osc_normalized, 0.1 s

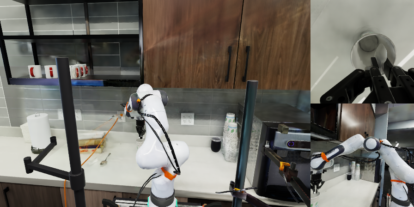R 665 232 144, 0 0 -100, -78 -63 0, 15. Camera -768 -43 827, 96 10 -26, 10 -99 0

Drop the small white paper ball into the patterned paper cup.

[-0.001, -0.001, -0.033, 0.000, 0.000, 0.000, 1.00]
